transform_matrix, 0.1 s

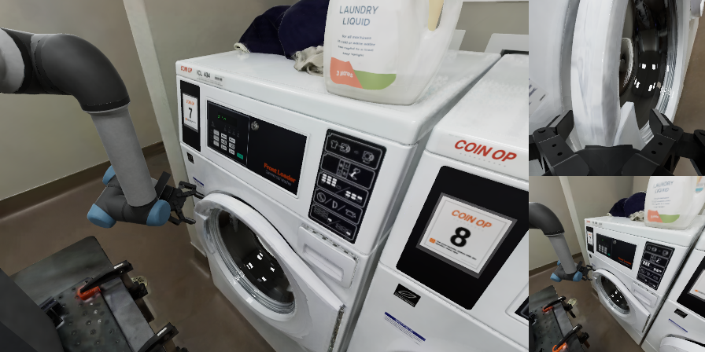R 494 219 -446, 57 -63 -52, -82 -44 -37, 85. Camera 186 -413 151, 58 58 -57, 69 -72 -3
matrix: -0.003 -0.818 0.575 0.494 -0.638 -0.441 -0.631 0.219 0.770 -0.368 -0.521 -0.446; gripper: 0.085

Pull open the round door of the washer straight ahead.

matrix: 0.008 -0.825 0.566 0.487 -0.643 -0.437 -0.629 0.213 0.766 -0.359 -0.533 -0.450
